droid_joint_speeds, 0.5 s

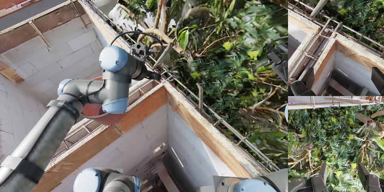R joints -73 -55 -111 -78 81 -113, 379 -371 421, 46 -1 -89, 71 61 36, 51. L joints -96 -73 -120 -47 81 9, 454 79 318, 48 -21 -85, -33 -94 5, 87. Camera 7 -8 861, 52 15 -84, 8 -99 -13

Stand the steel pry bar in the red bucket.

[0.00, 0.00, 0.00, 0.00, 0.00, 0.00, 0.42, -0.58, -0.22, -0.12, 0.42, 0.13, -0.36, 0.00]
